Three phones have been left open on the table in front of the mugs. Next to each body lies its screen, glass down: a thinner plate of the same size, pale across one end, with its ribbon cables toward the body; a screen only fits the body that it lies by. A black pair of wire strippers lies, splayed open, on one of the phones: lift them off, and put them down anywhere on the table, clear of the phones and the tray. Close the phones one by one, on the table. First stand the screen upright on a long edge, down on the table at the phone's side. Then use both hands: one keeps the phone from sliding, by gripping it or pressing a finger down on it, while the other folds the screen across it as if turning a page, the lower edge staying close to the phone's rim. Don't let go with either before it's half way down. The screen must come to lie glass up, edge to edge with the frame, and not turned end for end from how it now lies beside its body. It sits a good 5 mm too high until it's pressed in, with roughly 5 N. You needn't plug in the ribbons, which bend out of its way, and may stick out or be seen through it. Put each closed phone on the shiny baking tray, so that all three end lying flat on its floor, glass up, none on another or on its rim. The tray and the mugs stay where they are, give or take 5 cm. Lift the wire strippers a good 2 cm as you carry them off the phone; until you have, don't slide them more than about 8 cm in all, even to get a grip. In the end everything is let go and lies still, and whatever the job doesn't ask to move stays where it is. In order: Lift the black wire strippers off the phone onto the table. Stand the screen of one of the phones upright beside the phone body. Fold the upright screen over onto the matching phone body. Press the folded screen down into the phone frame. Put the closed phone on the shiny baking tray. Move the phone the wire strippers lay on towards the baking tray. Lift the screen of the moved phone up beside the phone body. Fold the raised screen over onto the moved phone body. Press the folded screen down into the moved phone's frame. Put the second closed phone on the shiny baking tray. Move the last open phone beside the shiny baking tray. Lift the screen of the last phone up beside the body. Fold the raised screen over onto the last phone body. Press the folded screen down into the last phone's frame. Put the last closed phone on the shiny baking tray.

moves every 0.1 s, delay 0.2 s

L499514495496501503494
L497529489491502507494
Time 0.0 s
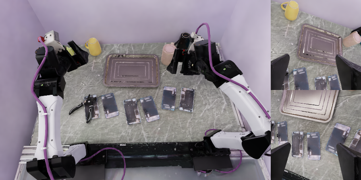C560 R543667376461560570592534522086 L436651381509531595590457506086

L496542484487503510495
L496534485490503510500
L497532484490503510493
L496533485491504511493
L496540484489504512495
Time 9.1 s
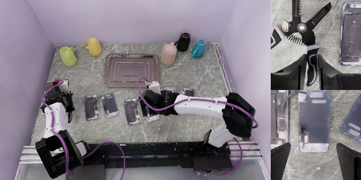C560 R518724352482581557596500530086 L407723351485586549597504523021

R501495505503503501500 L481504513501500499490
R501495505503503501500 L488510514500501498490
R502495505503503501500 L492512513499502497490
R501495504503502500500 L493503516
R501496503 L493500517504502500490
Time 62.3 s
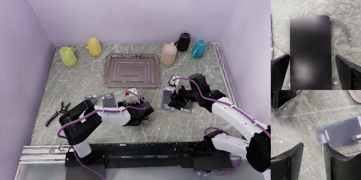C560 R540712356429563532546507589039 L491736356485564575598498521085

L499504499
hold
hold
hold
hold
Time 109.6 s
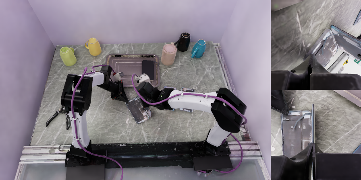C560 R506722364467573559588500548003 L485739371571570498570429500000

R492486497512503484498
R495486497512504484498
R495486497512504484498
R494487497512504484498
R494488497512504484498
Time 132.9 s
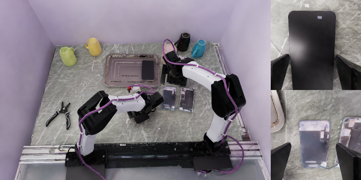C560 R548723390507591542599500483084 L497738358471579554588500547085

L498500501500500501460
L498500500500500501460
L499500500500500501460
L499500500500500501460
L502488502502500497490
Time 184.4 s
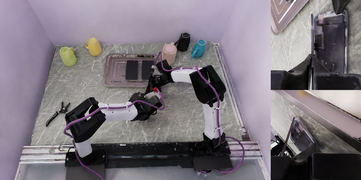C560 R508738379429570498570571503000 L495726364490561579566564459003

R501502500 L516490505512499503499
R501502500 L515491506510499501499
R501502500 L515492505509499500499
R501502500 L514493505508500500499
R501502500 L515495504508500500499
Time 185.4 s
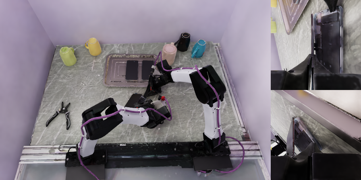C560 R508738379429570498570571503000 L498729362479548585549581467003

R501502500 L514491505504500493499
R501502500 L513491505504500493499
R501502500 L510493505504500494499
R501502499 L507495504503500495499
R501502500 L505496503503500496499
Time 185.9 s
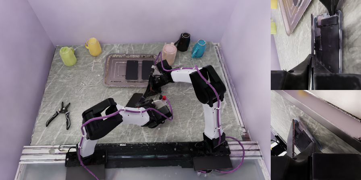C560 R508738379429570498570571503000 L499728362480547586551580468003

R501502500 L503496502502500497499
R501502500 L502497502
R501502499 L500497501
R501502500 L499497500
R501502500 L499498500
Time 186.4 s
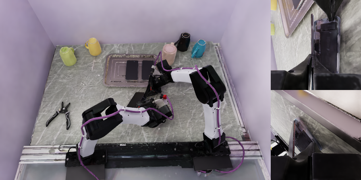C560 R508738379429570498570571503000 L501727363482546587554578470003

R501502500 L499498500
R501502500 L499498500
R501502500 L499498500
R501502500 L499498500
R501502499 L499498500
R501502500 L499498500
R501502500 L499498500
R501502500 L499498500
R501502500 L499498500
R501502500 L499498500
R501502500
R501502500
R501502499
R501502500
R501502500
R501502500
R501502500
R501502500
R501502500 L498503500500500502499
R501502499 L498505499
R501502500 L498506499499500503499
R501502500 L497507499499500503499
R501502500 L497507499499500503499
R501502500 L498507499499500503499
R498487503502500502500 L498507499499500503499
R496473507505500505500 L497507499
R494463509507500507500 L498507499
R494461506507499507500 L498507499
R495459504507499507500 L498507499
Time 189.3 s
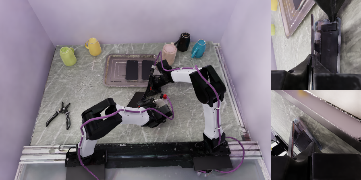C560 R508738379429570498570571502000 L501726363482546587554578470003

R499457508505498506500 L498506499
R503457512503498505500 L499505499
R506453526505499506500 L504504500500500498499
R509452536506501507500 L509504501501499495499
R508458532506501507500 L510504501501499494499
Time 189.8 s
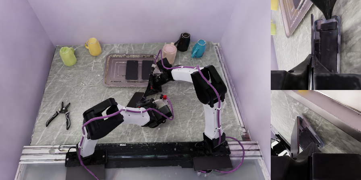C560 R509734380430571497571570503000 L501728363481545587553580470003

R504472518503499506500 L513507501501499493499
R501486503500498504500 L515509501501500491499
R498494495498497504500 L515512501500500491499
R497493496499498504500 L516514501499500490499
R496491498501498505500 L515517501498500490514
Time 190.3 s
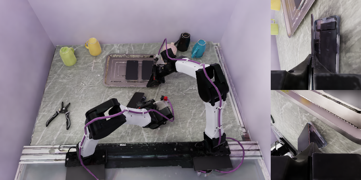C560 R513728390430571502571570504000 L501728363479542588550582472003

R496490498501498505500 L514519500498500489500
R496491498501498505500 L514520500497500489500
R497492498501498504500 L511515500497500490493
R497493498501499504500 L509511499497500492492
R497492498501499504500 L508509499497500493495
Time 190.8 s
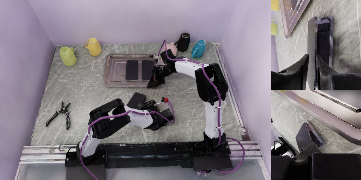C560 R513729389430572501572570504000 L502732363479541589551582474014

R497492498501499504500 L505504499497500493514
R497493497501499504500 L503499500497500493514
R497494497501499504500 L502498497496500495511
R497494497501499504500 L501497494495499496500
R498479499501502502514 L504496491495499497500
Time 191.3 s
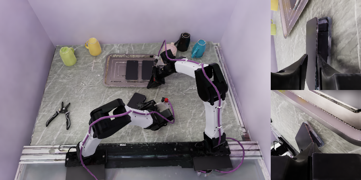C560 R513730389430572500572570504000 L503732363479541589551582474019

R500463501501506499506 L507494491495499497500
R501452503501508498500 L511493491496499496500
R494448497502513494500 L517489489496500496500
R486445492504516491505 L521485488496501497500
R482453486504517489510 L522474491496501493500
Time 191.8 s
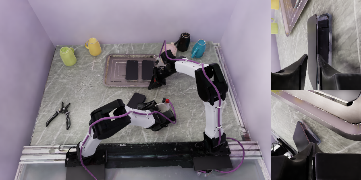C560 R515730388435576500576565498003 L503730361478543588549583472020

R482463484503517490510 L519467495497502490500
R488473488502518490505 L513461499497501488500
R494477496501516494500 L510465499496501487500
R493476496502516494507 L496467499495503484511
R490472495504517494507 L479475499493504483511
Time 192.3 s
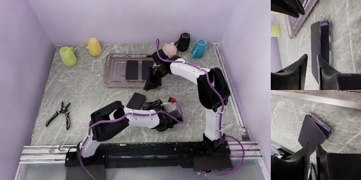C560 R510724382451587509586550489012 L510722359482543588550581470020

R486470494505516494505 L468484498491505485508
R483472492505515494507 L464491499491505486513
R485475494504515494507 L467497499491506486513
R489481495503516493506 L466502495491508488509
R492484497502514495500 L475502496492507489500
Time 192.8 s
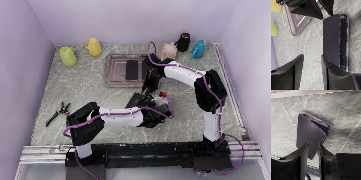C560 R507725377467593513591535477022 L499713358489549586559573466038

R492489494501514493507 L476501496493508488513
R492494492501515492507 L476503496492509487513
R490497490501516490505 L467507494491510488509
R491495490501514492500 L476503496493508489500
R489493492501513493507 L480504496494509488531
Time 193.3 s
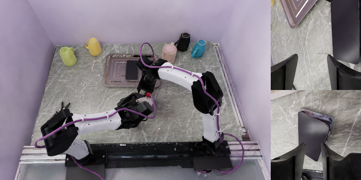C560 R505724374481597518591524467031 L483714356496556583561567458055

R488492494502512494507 L480507495493510488531
R485492493503512494505 L470512493492511489522
R487492493502510495500 L478507495494510489500
R489496493501509495500 L481506495495509490500
R492500496500508496500 L481509495495507491500
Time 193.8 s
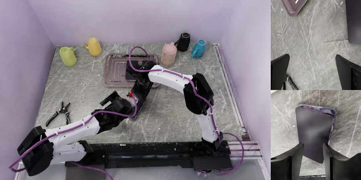C560 R500726370495598520590513459038 L466715354503561579565559452085

R493503497500507496500 L474513494494505492500
R495503497500506497500 L476512494494504492500
R495497497501505499500 L484512494494505493500
R496492498502504501500 L491514494493506494500
R496488501502504502500 L495515494493507494500
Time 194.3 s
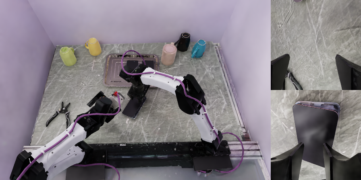C560 R497731368503598518589505455038 L453716354504562578570554453085

R496487502502504503500 L497514495493506494500
R496487502502504503500 L500511496495506494500
R496488502502503503500 L503509497496506494500
R497489502502503503500 L503509497497506494500
R497490502502502502500 L502508497497505494500
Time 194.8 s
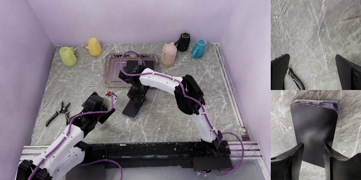C560 R497732368505598518589504454038 L446720353504567574571550451085

R498491501 L502508497497505493500
R498491501 L504507497498505493500
R499493500 L507506498498505494500
R500494499 L510505498499506494500
R500494500 L511503499499506494500
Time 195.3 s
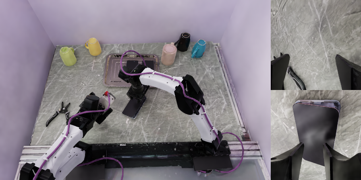C560 R496731368504598519587505452038 L443721352504569572572548450085

R500495500 L511503499499505494500
R500496500 L510503499500505494500
L509503499500504494500
L507502500500503495500
R501502499 L506499502501502496500
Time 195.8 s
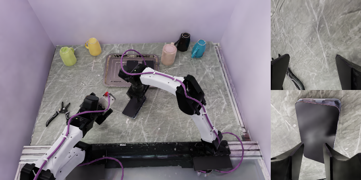C560 R496729368503598520587507452038 L444722351507570571571546447085

R501502499 L505497503501502498500
R501502499 L503497503
R501502499 L501497503
R501502499 L500497502
R501502499 L500498502
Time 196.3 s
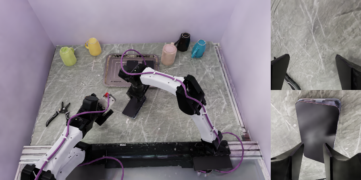C560 R496729368503598520587507452038 L446723351512571570572543445085

R501502499 L499498501
R501502499
R501502499
R501502499
R501502499
R501502499
R501502500
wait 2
R503504497497500497518
R504506495495500494518
R504507494495500493514
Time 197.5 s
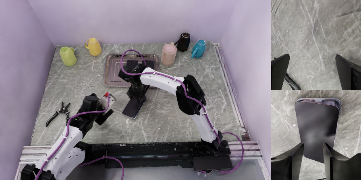C560 R496729368503598520587507452040 L446723351512570570571543445085

R500509495495500493531
R499514495494500492530
R497516497494500492521
R495515500495500493500
R494513500497500495500
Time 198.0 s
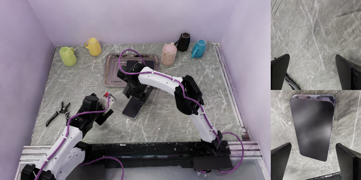C560 R497728366508598516588500453084 L446723351512570570571543445085

R496511500497500496500
R498510499498500497500
R499509500498501497500
R499510501498501498500
R499510501
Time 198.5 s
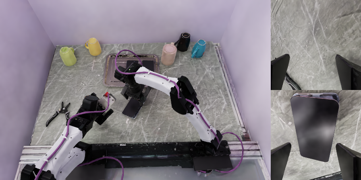C560 R495729366511598514589496454084 L446722352512570571572543445085

R498510502
R498510501
R499506501
R500502500
hold
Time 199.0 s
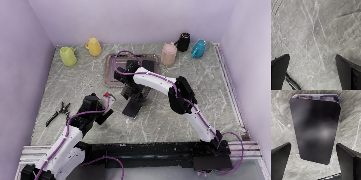C560 R495732366513598512588494454084 L446723352512570570571543445085

R499498501
R499498501
R499498500
hold
hold
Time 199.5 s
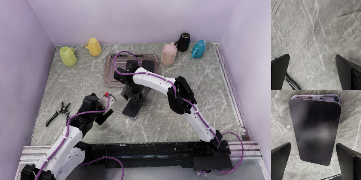C560 R495732366514598512588494453084 L446723351512570570571543445085

hold
R501502499500500499500
R501504499
R502507499499500498500
R503509499
R503512498498500497500
R503514498498500497500
R504516497497500496500
R504516497497500496500
R504515498498500496500
R503514498498500497500
R502510498
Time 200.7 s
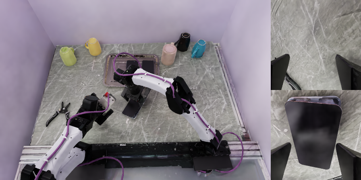C560 R496735366516598511588491453084 L446723351512570570571543445085

R502508499
R502507499
R502507499
R502507499
R501507499
R502507499
R501506499
R501503499
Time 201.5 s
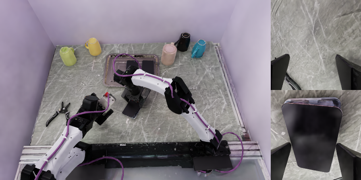C560 R496737366517598510588489453084 L446723351512570570571543445085

hold
hold
hold
R500501500500500500460
R500500500500500500460
R501500500500500500460
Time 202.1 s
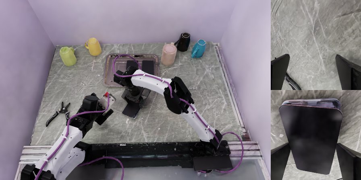C560 R496738365518598509587488453080 L446723351512570570571543445085

R501500500500500500460
R501500500500500500460
R499491501501499501490
R497483502502499503490
R496480502503499504490
R496476503503500505490
R491473506505499508490
R486471509507499510490
R488476509507498512490
R491480510506498513490
